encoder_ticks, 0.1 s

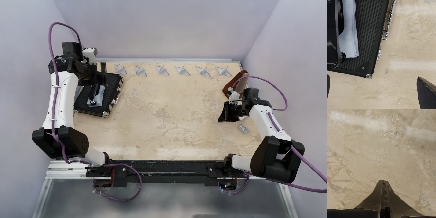R joints -13 76 50 -47 -28 -10, 245 -285 93, 34 39 -85, 10 -92 -38, 0. L joints 7 90 97 -63 4 5, 364 343 251, 56 0 -83, 1 -100 0, 86. Camera -106 21 856, 48 0 -88, 0 -100 0
1905,2908,2613,1518,1731,1938,0,2130,3068,3152,1336,2094,2106,86

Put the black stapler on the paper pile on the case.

1905,2908,2613,1518,1731,1938,0,2131,3072,3156,1339,2097,2107,87
